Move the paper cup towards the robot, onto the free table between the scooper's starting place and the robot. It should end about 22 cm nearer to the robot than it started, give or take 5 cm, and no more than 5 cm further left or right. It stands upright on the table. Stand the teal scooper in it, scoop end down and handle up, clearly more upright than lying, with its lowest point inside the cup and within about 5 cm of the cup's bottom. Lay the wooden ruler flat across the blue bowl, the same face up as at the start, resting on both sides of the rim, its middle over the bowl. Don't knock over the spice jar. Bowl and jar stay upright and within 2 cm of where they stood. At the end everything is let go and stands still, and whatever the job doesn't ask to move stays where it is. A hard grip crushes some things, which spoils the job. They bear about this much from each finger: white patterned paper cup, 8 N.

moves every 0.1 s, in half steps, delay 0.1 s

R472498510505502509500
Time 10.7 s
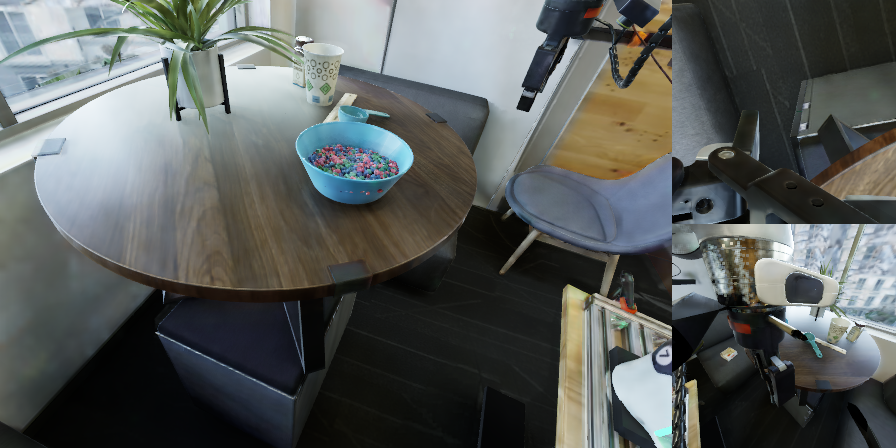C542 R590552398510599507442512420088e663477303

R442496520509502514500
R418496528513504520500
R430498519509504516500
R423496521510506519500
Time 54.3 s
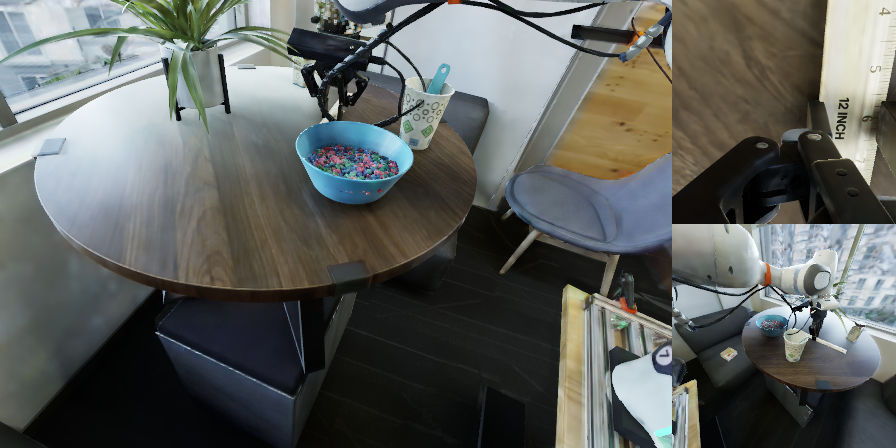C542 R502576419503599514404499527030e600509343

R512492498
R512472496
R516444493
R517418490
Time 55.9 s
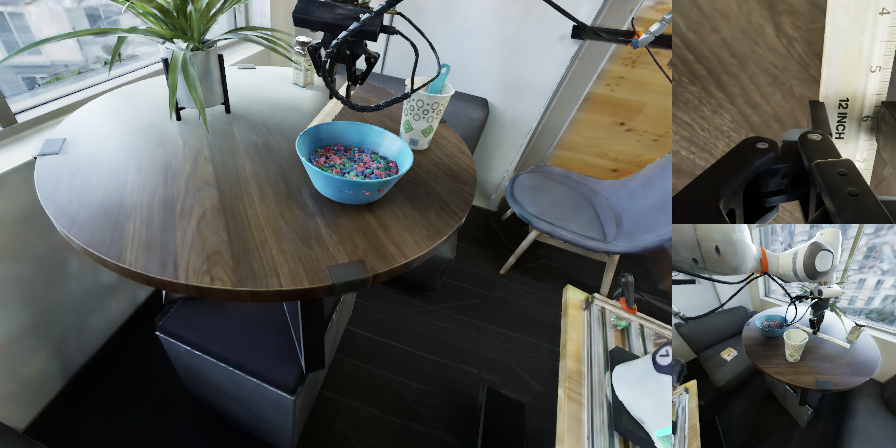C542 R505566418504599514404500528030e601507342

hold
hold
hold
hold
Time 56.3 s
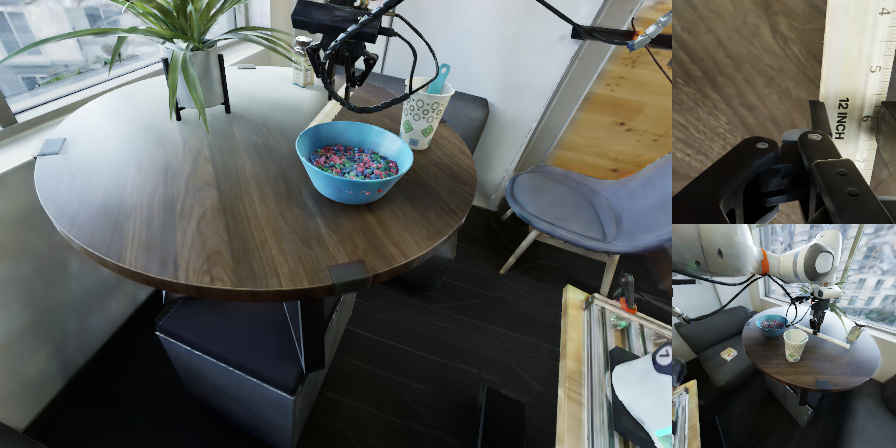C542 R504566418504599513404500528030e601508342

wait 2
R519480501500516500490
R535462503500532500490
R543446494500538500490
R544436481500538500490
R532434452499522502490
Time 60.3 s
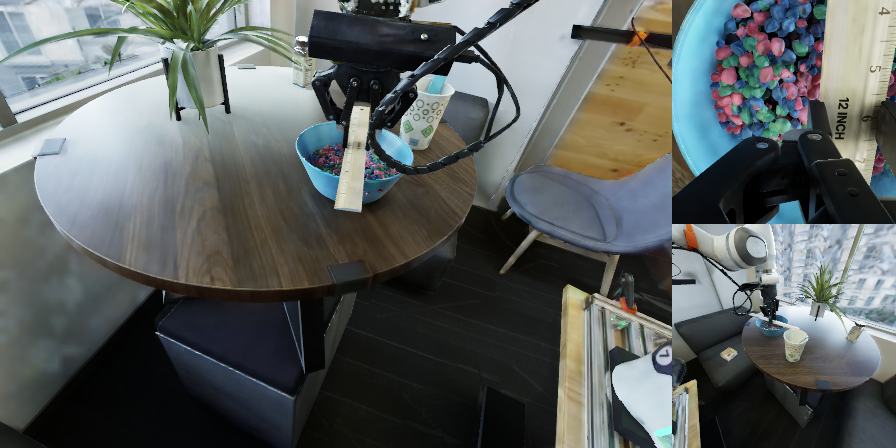C542 R510560359502599512401501510030e624483317

R509500495
R507500498
R506500502
R502500505
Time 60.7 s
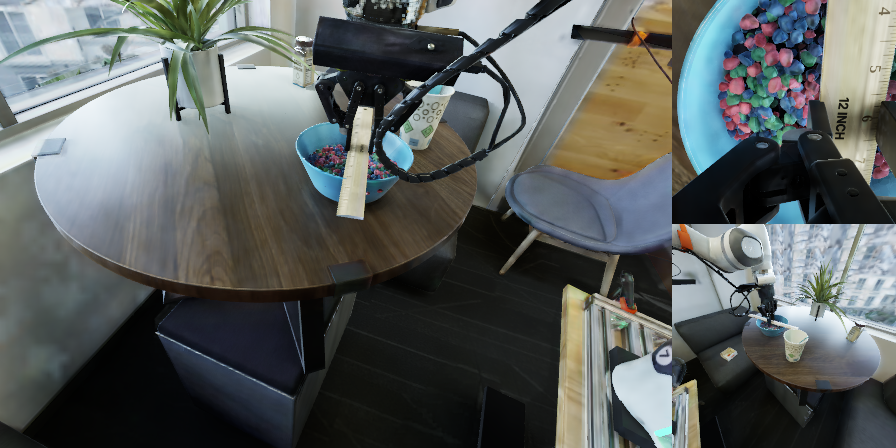C542 R512560358501599514401500511030e626482316

R499502504
R495502502
R496500500
R494500500
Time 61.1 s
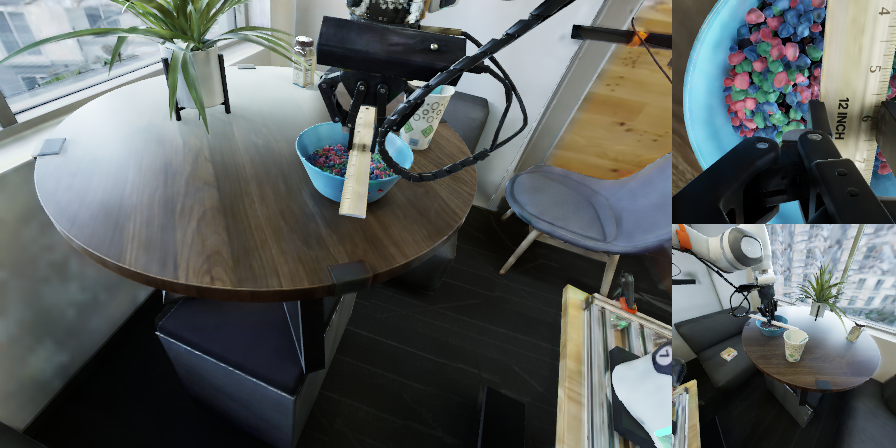C542 R512560359501599514401500511030e626482316

R496500500
R496500500
R496500500
R496500500
R496500500
R496500500
R496500500
R496500500
R496500500
R496500500
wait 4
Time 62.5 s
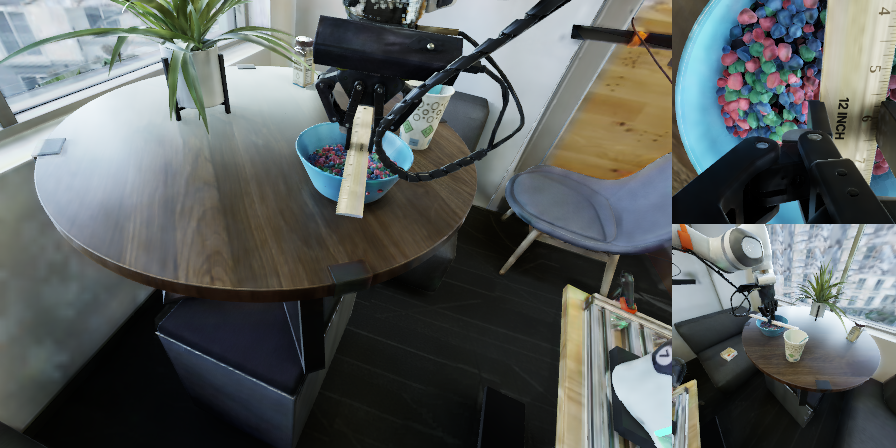C542 R511560359501599514401499511030e626482316

hold
hold
R503500499498500499525
R503500499498500499525
R503500499498500499525
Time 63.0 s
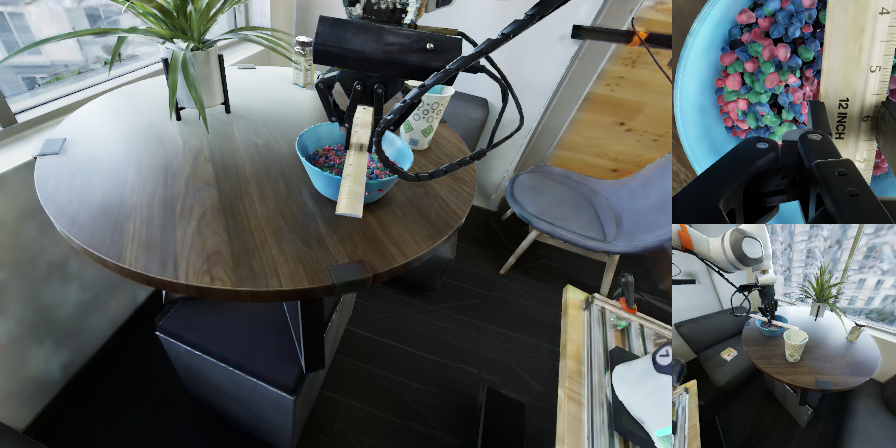C542 R511560359501599514401499511037e625483316

R503500499498500499517
R503500499498500499509
hold
hold
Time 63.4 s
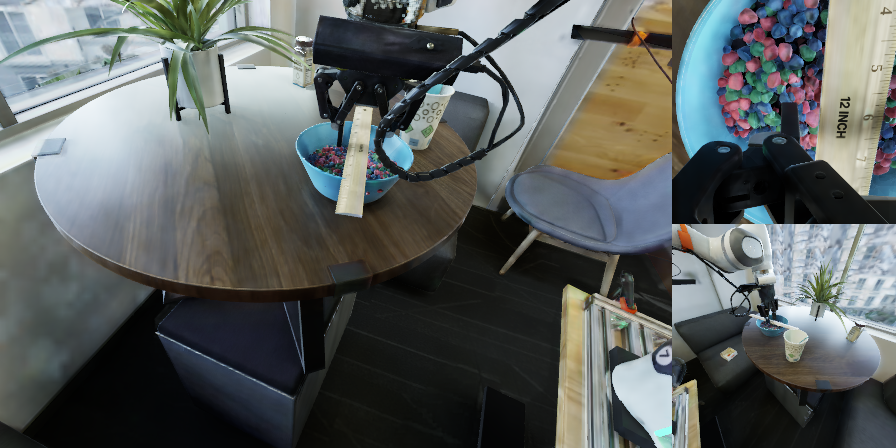C542 R511560359501599514401500511054e625483316

hold
hold
hold
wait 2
R502480501
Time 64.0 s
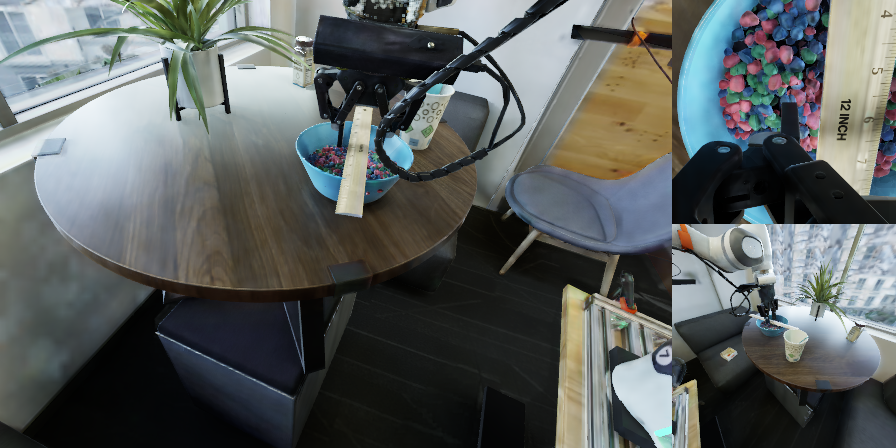C542 R511560358501599514401500511054e625483316

R502458501
R504430500
R508410497
R514390493
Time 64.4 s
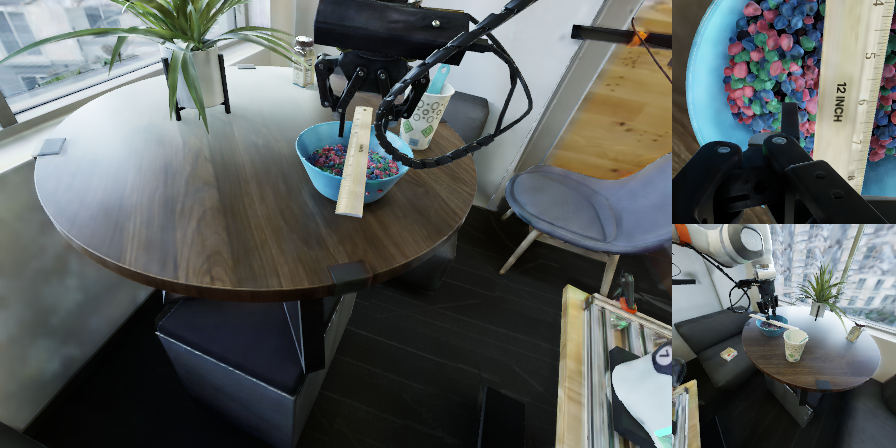C542 R511553359502599513401500511054e626482316

R517378490
R515408489
R508446490
R505480493
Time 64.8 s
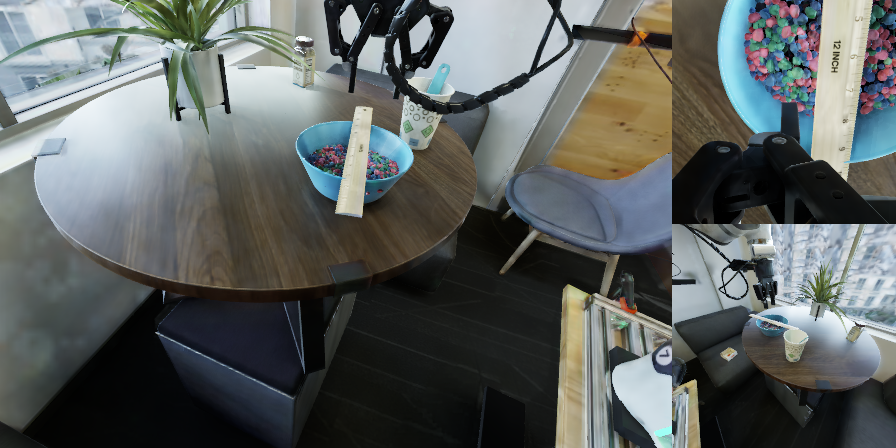C542 R513538358501599513401500511054e627482315

R502500494
R501504496
R501502496
R501502496
R501502498
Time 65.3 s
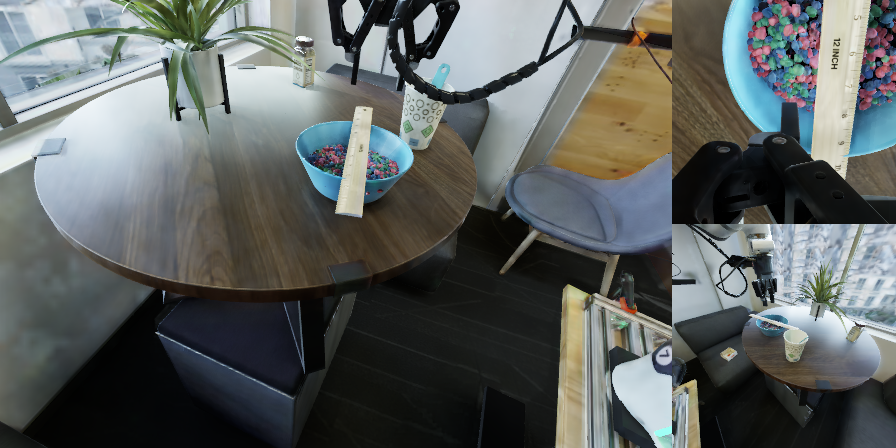C542 R513537357501599513401500511054e627482315

hold
hold
hold
hold
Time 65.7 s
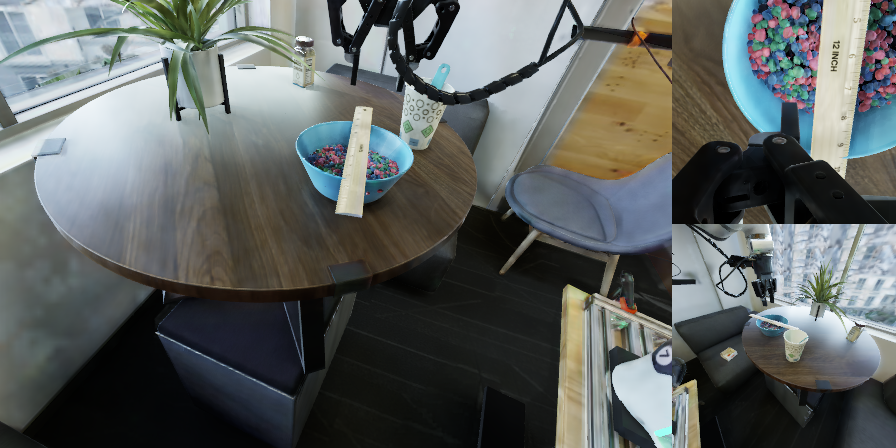C542 R513537357501599513401500511054e627482315

hold
hold
hold
hold
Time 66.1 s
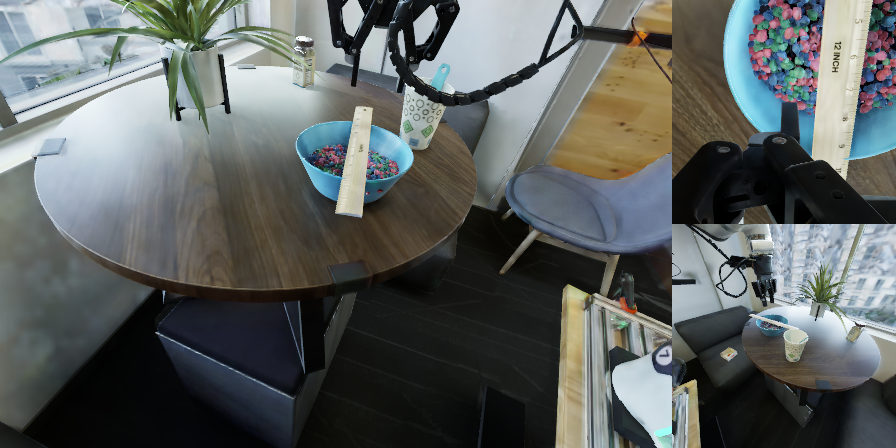C542 R513538357502599513401500511054e627482315

hold
hold
hold
hold
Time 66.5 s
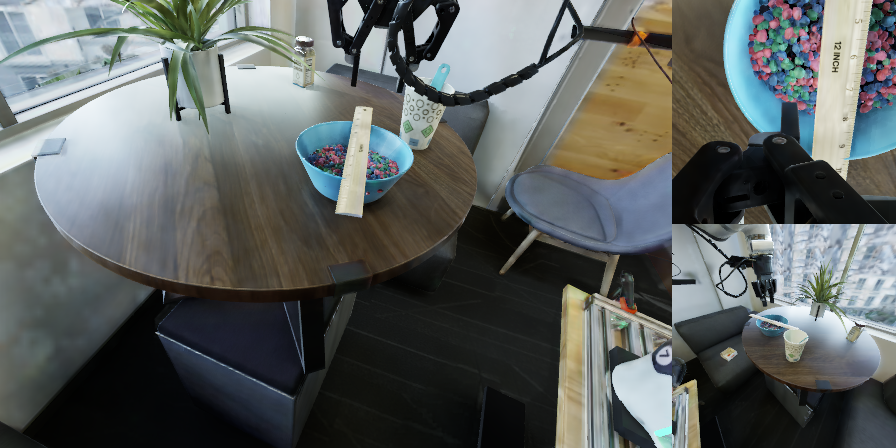C542 R513538357502599513401500511054e627482315

done
